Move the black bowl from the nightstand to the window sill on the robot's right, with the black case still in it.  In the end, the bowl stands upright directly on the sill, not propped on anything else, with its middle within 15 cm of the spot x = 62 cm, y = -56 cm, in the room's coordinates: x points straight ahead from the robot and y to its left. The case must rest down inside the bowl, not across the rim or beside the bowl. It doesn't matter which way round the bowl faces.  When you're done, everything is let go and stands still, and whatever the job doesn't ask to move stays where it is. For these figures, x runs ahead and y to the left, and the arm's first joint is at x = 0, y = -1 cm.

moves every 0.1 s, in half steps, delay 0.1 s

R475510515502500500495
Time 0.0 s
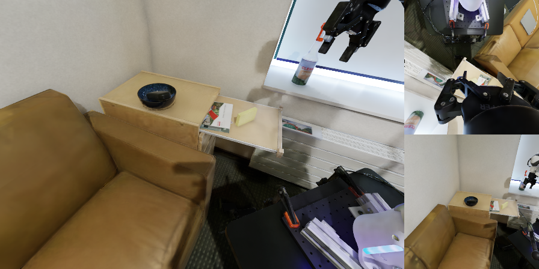C544 R589543365478595480407473476089e616442265

R451520529502500500495
R428528544504500502495
R440524539
R436524545504502500494
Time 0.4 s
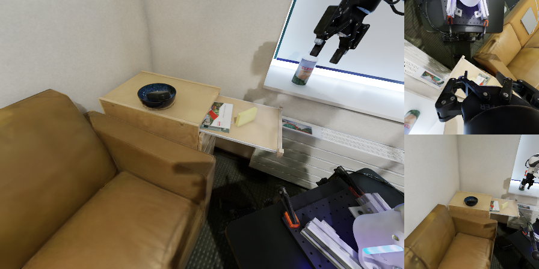C544 R583545368478596481407473475084e615442268

R433524551506504501495
R422524559508506503495
R414528562510506503495
R412530562510504503494
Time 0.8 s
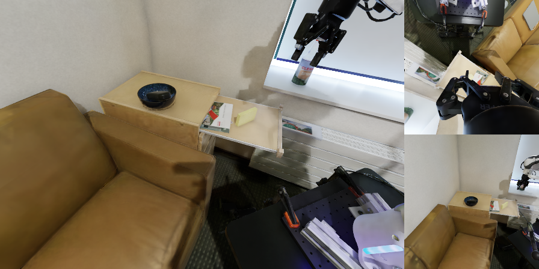C544 R573549373477596484407473474078e612441274

R412530564510504503500
R414530564510504503495
R414530564512504503495
R414532564512504503500
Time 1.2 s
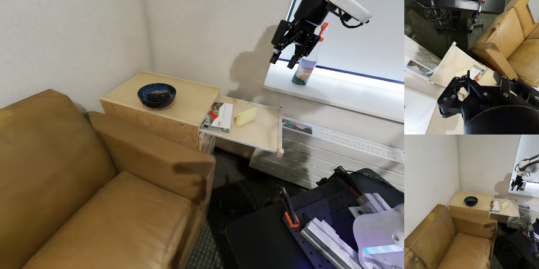C544 R561554380475596490408474473069e607442281

R437522549508504501500
R437522549508506503494
R431522554508506503494
R422526559511506505495
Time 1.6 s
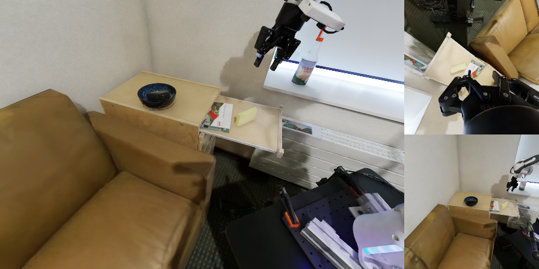C544 R552559386475597495408474472064e603443288

R437520547508504503500
R433526547508504503495
R429526552508504503495
R420530557511504505500
